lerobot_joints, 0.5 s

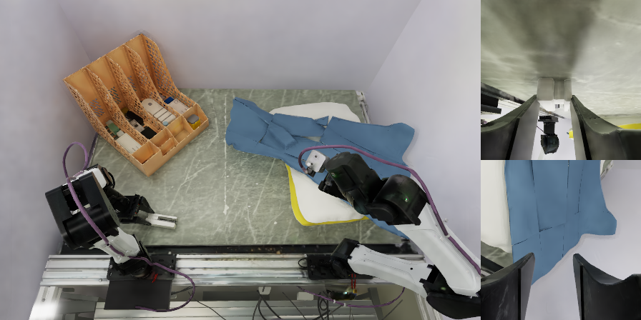R joints 48 50 72 -79 35 -29, 176 -276 295, 73 -6 -68, 61 -38 69, 45. L joints 31 89 39 -53 15 -49, 159 312 26, -5 -35 -93, 99 -15 0, 36. Camera -182 40 963, 52 -3 -85, -1 -100 4
{"right_j1.pos": 47.6, "right_j2.pos": 49.9, "right_j3.pos": 71.8, "right_j4.pos": -78.6, "right_j5.pos": 35.2, "right_j6.pos": -29.1, "right_grip.pos": 49, "left_j1.pos": 30.7, "left_j2.pos": 89.0, "left_j3.pos": 38.6, "left_j4.pos": -53.1, "left_j5.pos": 14.5, "left_j6.pos": -49.4, "left_grip.pos": 40}

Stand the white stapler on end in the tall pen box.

{"right_j1.pos": 47.6, "right_j2.pos": 49.9, "right_j3.pos": 71.8, "right_j4.pos": -78.6, "right_j5.pos": 35.2, "right_j6.pos": -29.1, "right_grip.pos": 49, "left_j1.pos": 29.8, "left_j2.pos": 82.4, "left_j3.pos": 46.8, "left_j4.pos": -67.4, "left_j5.pos": 14.4, "left_j6.pos": -50.3, "left_grip.pos": 0}
